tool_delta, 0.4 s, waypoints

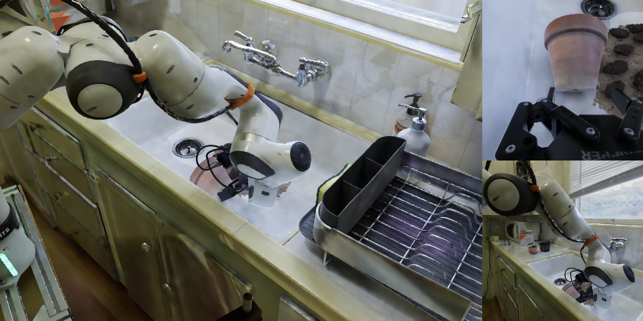R -31 866 939, -48 73 49, 70 -2 71, 84. Camera 918, 0 63 78, 100 0 0

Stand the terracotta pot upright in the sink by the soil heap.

R584467429504503500500
